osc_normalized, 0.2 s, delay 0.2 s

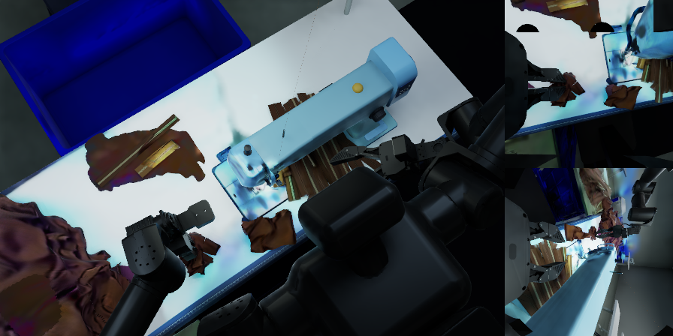R 229 -166 112, 43 75 -50, 87 -50 0, 54. L 294 219 43, -2 -17 -99, -99 17 -1, 10. Camera -49 268 1531, 27 -18 -95, -56 -83 0

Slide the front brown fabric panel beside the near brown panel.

[0.000, 0.000, 0.000, 0.000, 0.000, 0.000, -0.01, -0.012, -0.070, -0.002, 0.000, 0.000, 0.000, 1.00]
